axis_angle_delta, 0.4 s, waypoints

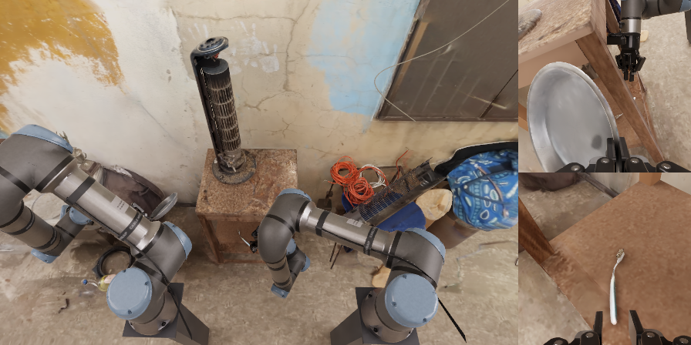R 418 81 -357, 37 51 -78, 74 -67 -9, 26. L 381 508 -35, 23 -79 -57, -91 3 -41, 7. Camera -184 -5 1149, 56 4 -83, 3 -100 -3

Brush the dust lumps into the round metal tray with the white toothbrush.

right position: 0.0 0.0 0.0; rotation: -0.69 -0.46 0.56 0.4; gripper: 2.6
left position: 1.2 -9.2 9.3; rotation: 0.46 -0.78 -0.43 33.3; gripper: 0.0
